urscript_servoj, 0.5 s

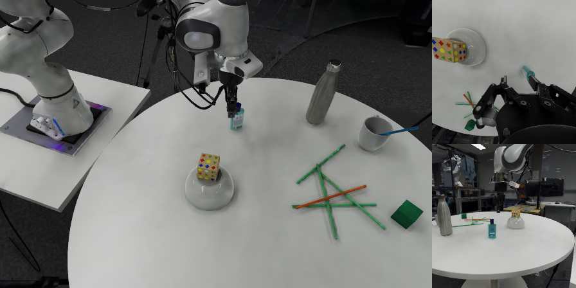R joints -9 14 21 -123 -6 138 -4, 562 120 158, 3 0 -100, -35 94 -1, 62. Camera 753 -544 800, -22 61 -76, 94 34 0
servoj([-0.1570, 0.2411, 0.3747, -2.1500, -0.1126, 2.4112, -0.0639])
rq_move(76)

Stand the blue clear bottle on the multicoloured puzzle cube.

servoj([-0.0878, 0.3198, 0.3961, -2.0651, -0.1534, 2.3729, -0.0151])
